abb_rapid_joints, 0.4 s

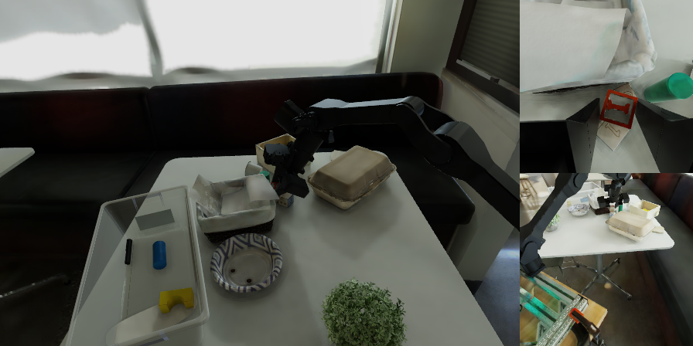R joints -7 149 132 -50 -24 -49, 590 -5 51, 40 36 -84, 72 -69 5, 35. Camera 202 478 523, 56 -61 -56, -77 -63 -7
MoveAbsJ [-7.3,148.9,131.9,-50.2,-23.9,-49.1], vmax, fine, tool0;
g_MoveTo 34.7;

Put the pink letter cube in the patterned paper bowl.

MoveAbsJ [-6.0,141.7,130.2,-55.6,-18.6,-42.0], vmax, fine, tool0;
g_MoveTo 31.1;
